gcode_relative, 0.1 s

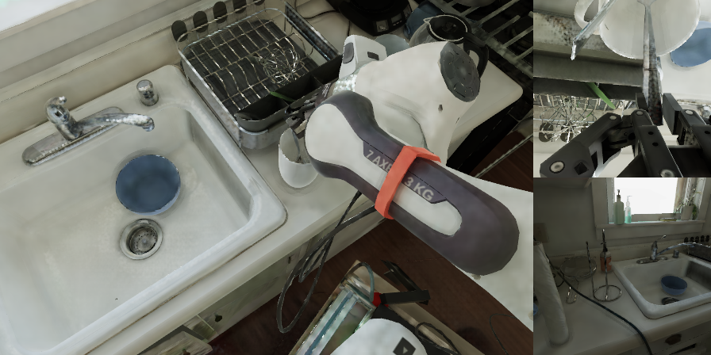R 336 -341 220, 62 -2 -78, 6 100 2, 18. Camera 106 34 816, 28 -36 -89, -78 -63 0

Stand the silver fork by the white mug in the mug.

G91 G1 X-0.1 Y0.5 Z-0.1 A-0.1 B-0.1 C0.2 S3.8
